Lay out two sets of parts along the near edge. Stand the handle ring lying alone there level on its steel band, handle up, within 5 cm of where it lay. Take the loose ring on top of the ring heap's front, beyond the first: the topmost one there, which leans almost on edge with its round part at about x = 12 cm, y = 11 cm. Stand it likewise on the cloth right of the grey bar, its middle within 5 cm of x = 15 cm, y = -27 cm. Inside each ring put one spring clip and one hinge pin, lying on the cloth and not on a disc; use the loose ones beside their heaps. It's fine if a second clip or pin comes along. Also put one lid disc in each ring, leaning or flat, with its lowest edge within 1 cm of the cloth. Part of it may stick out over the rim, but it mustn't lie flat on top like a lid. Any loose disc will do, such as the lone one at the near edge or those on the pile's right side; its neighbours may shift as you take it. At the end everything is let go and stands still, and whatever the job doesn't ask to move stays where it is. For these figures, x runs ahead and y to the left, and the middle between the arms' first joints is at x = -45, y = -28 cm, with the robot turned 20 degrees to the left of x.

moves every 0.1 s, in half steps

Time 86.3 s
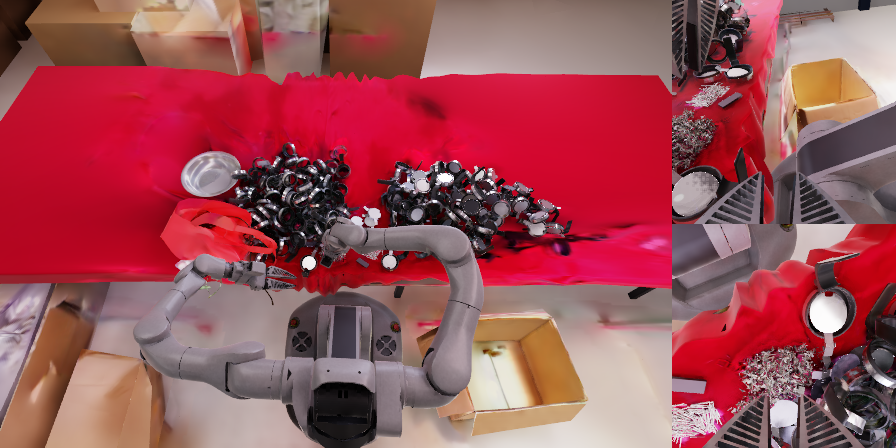C559 R497828419493593536410478538022e581726358 L462840389584554506499513401023e382746317

hold
hold
hold
hold
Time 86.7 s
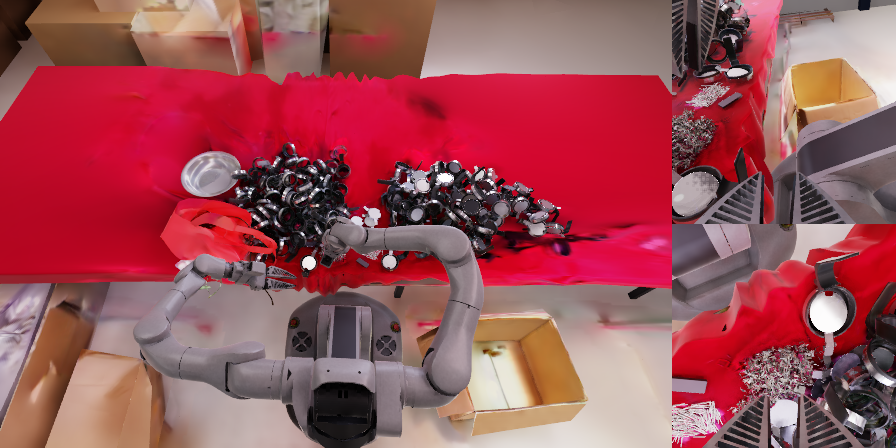C559 R497828419493593536410478539022e581725358 L462840389584554506499513401023e382746317

hold
hold
hold
hold
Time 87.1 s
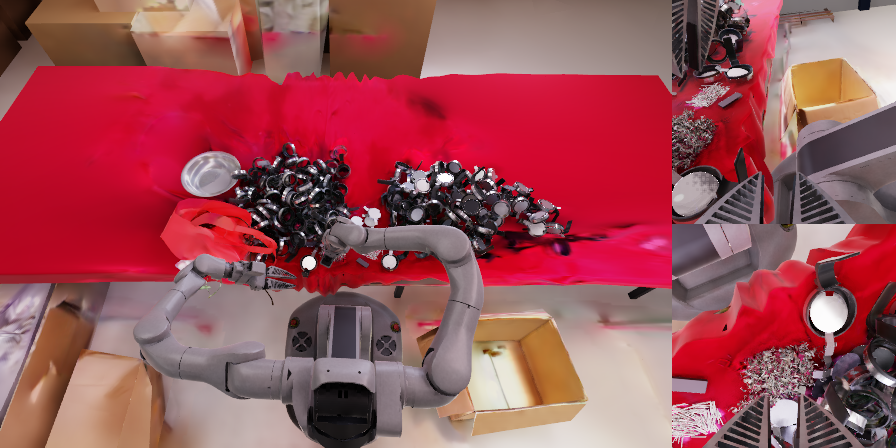C559 R497828419493593536410478539022e581725358 L462840389584554506499513401023e382746317

hold
hold
hold
hold
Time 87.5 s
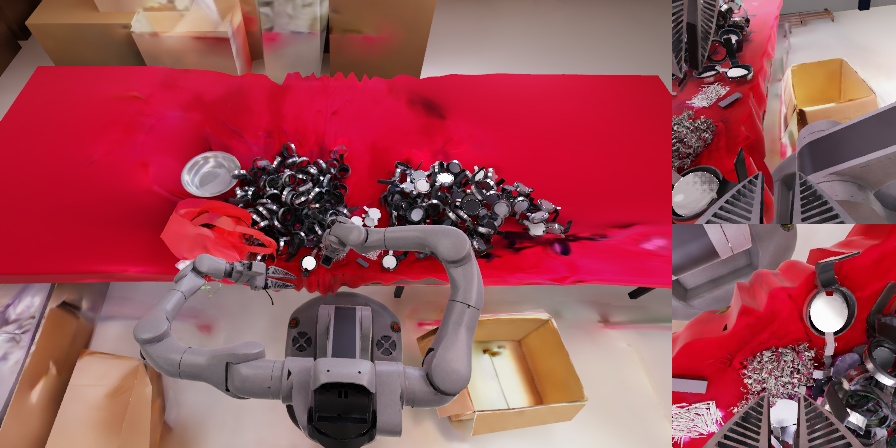C559 R497828419493593536410478539022e581725358 L462840389584554506499513401023e382746317

done
